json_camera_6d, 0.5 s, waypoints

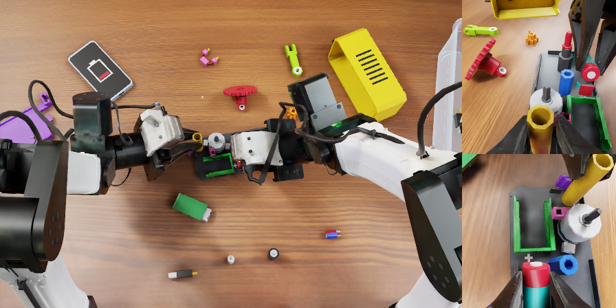R 32 8 911, -68 17 71, -13 -98 11, 18. L -66 -24 907, 89 -16 43, 31 91 -30, 16. Camera 906, 1 -31 -95
{"right": {"position": [0.032, 0.008, 0.911], "rotation": [-0.718, 0.016, -0.695, -0.132, -0.985, 0.113], "gripper": 0.018}, "left": {"position": [-0.066, -0.024, 0.907], "rotation": [0.343, -0.394, -0.853, 0.306, 0.905, -0.295], "gripper": 0.016}}

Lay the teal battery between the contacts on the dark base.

{"right": {"position": [0.043, 0.007, 0.920], "rotation": [-0.741, 0.016, -0.672, -0.127, -0.985, 0.116], "gripper": 0.000}, "left": {"position": [-0.070, -0.015, 0.915], "rotation": [0.353, -0.436, -0.828, 0.328, 0.886, -0.327], "gripper": 0.000}}
